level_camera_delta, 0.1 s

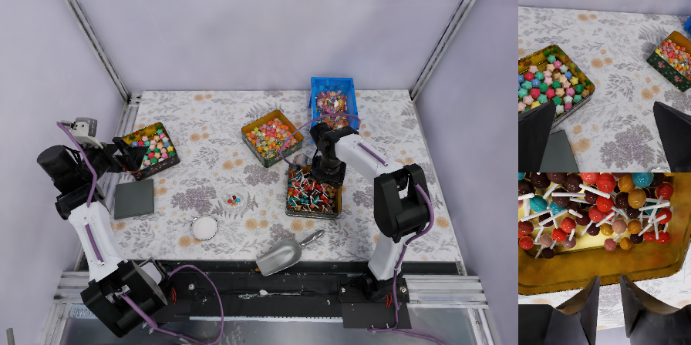R 231 893 472, 3 100 6, 26 -7 96, 21. L -367 691 480, 30 21 93, 93 -26 -25, 98. Camera 960, -1 87 50, 100 2 0

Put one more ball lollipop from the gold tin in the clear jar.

R499516504500500501499 L500500500500500500500
